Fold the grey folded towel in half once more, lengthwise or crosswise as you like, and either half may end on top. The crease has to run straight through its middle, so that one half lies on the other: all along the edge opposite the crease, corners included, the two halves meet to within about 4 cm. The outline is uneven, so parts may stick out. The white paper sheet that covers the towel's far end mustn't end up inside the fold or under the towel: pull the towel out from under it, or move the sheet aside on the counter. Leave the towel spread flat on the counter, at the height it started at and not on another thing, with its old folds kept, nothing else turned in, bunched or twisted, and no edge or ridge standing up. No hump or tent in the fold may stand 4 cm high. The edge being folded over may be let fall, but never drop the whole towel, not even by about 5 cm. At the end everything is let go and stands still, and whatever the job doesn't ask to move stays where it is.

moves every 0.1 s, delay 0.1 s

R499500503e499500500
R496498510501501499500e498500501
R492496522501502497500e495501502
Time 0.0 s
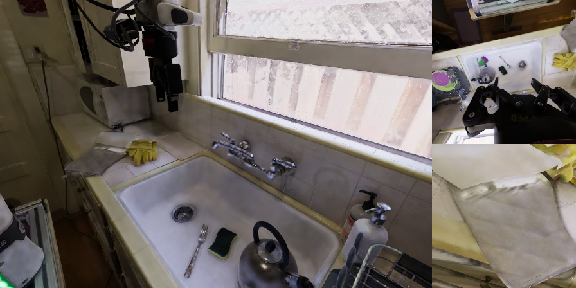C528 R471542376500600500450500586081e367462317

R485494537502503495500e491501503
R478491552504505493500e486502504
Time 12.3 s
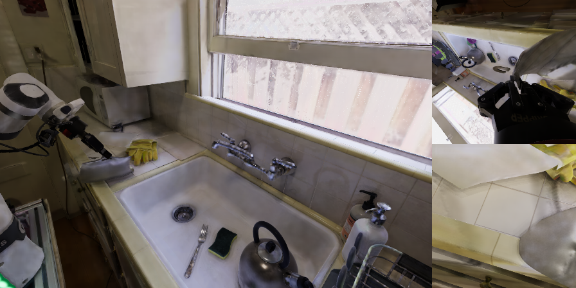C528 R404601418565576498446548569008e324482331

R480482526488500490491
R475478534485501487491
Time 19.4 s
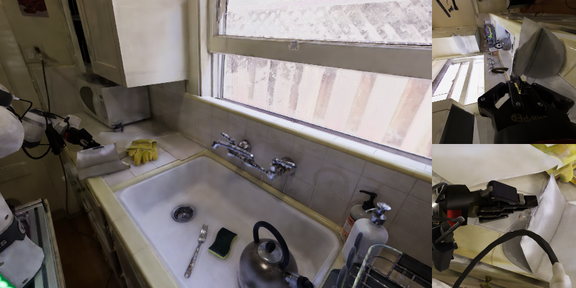C528 R366620467591521464486597519008e331552391

R498499501
R499497500
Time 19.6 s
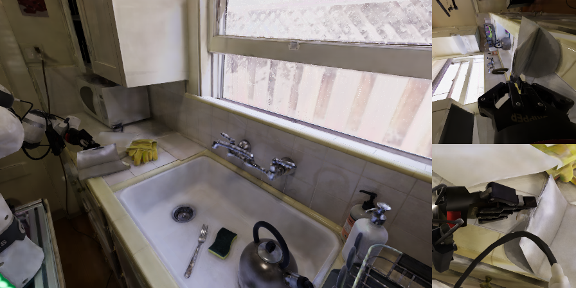C528 R366620468591521465486597519008e331553391

R500497500
R500498500
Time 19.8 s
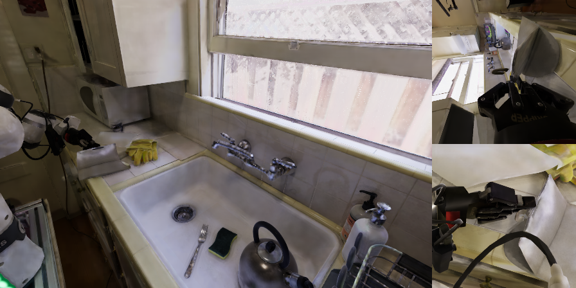C528 R366620468591521465485597519008e331553391

R500498500
R500498500
R500498500
R500498500
R500498500
R498499502501501502521
R497499504503501503521
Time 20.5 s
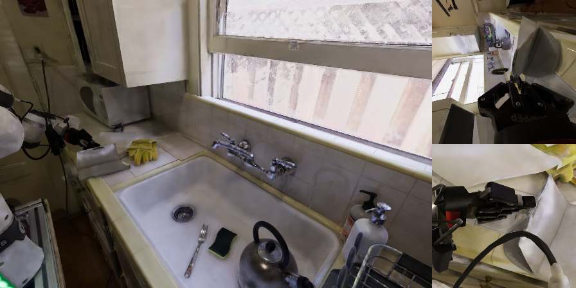C528 R366620468591521465485597519009e332553392

R491501511508501507533
R486503516513501511524
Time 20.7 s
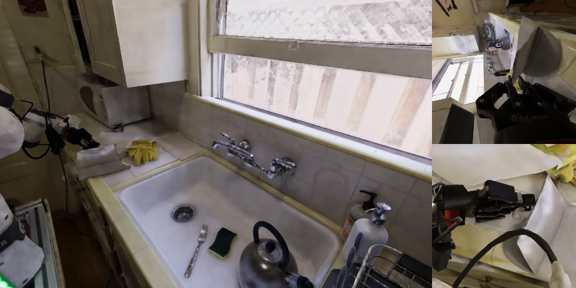C528 R365620468591522465485597520021e332552392

R482501518516502514516
R479498518516503515507
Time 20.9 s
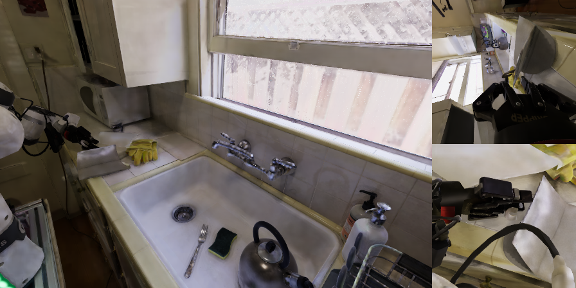C528 R363619471590527466481595525038e332551392

R474486508516505517523
R470477498517506518523
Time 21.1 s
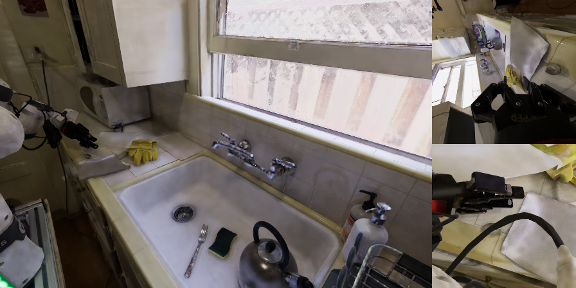C528 R360618474587536467474591532043e332547392

R467466482517506518537
R464458467516506518528e474397454
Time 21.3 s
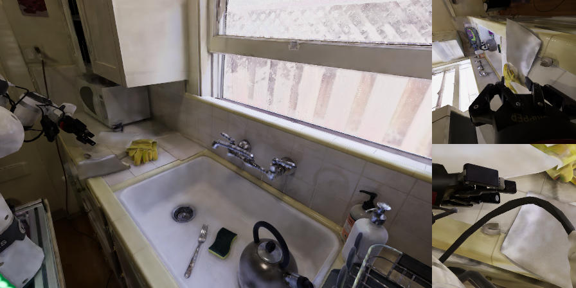C528 R356614476584545469468586540057e330539391

R467458456513506515520e478400449
R472464450510505514511
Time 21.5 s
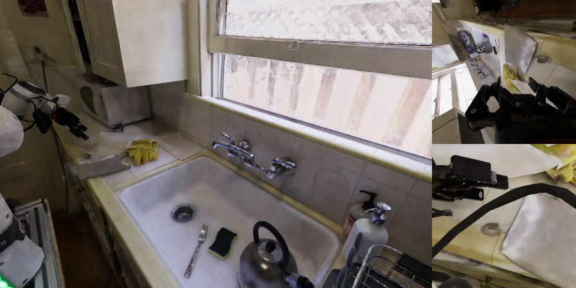C528 R351606474580554472463580547074e327528387

R484482459507504510500
R495497470504503507500
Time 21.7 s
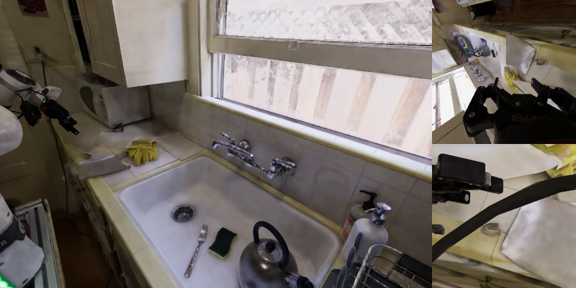C528 R345599469576559473460576552081e325517381

R503508481503502504500
R507513490502501502500
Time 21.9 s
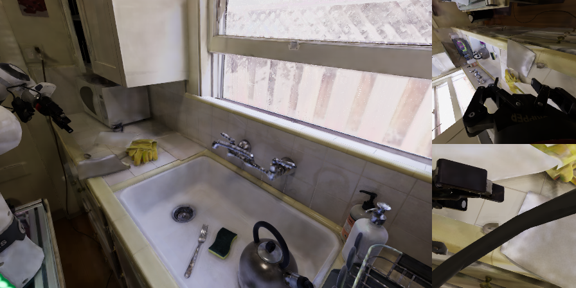C528 R344596465574562473458574553081e324510377

R505513494
R502511495
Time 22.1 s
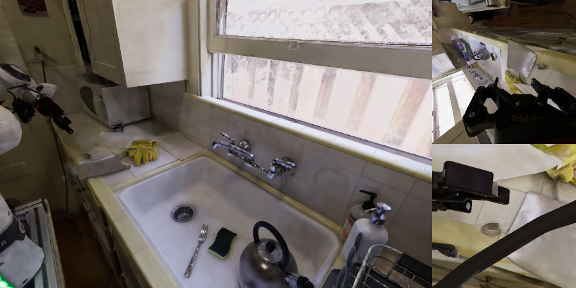C528 R345597464573562472458574553081e324509377

R500507495
R499503496
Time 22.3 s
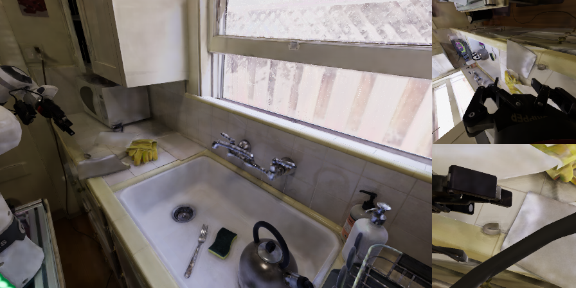C528 R345599464573563473458573554081e324509376

R499499497
R500498499
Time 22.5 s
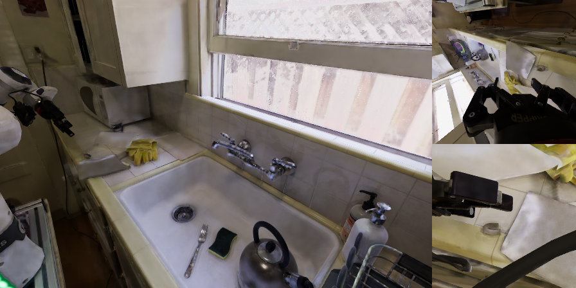C528 R345600463573563473457572554081e324509376

R500498501
hold
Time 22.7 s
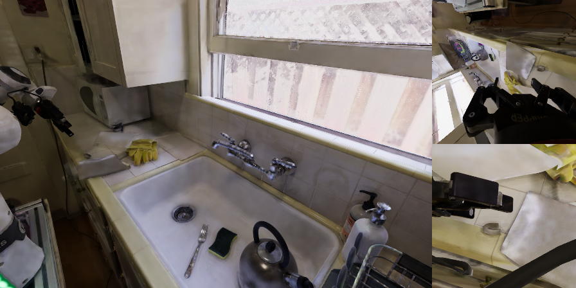C528 R345600463573563473457572554081e324508375

hold
hold
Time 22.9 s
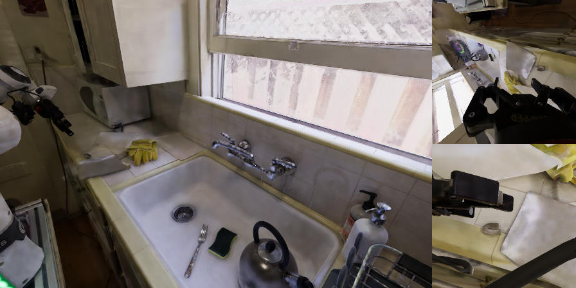C528 R345599463572564473457572555081e324508375

hold
hold
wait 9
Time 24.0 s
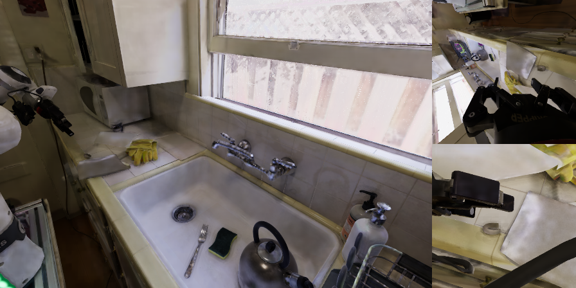C528 R345599463572563473457572555081e324508375

hold
hold
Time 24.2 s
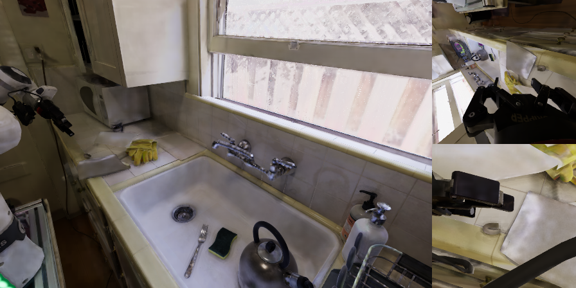C528 R345600463573563473457572555081e324508375

hold
hold
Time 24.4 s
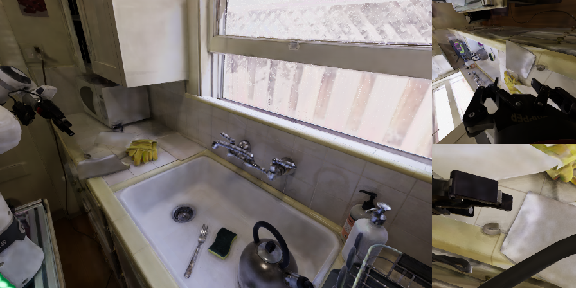C528 R345600463573563474457572555081e324508375

done
